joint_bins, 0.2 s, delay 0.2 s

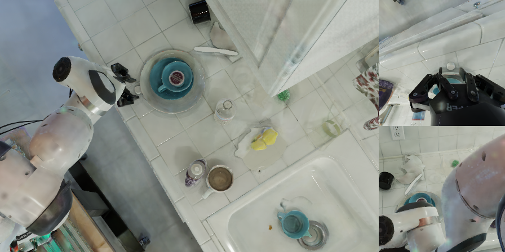R joints -40 23 54 -139 -88 146 116, 507 120 38, 40 -22 -89, 46 89 -1, 54. Camera 417 -292 1470, 11 14 -98, 79 -62 0

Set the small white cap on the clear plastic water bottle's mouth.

128 130 127 129 126 127 129 157
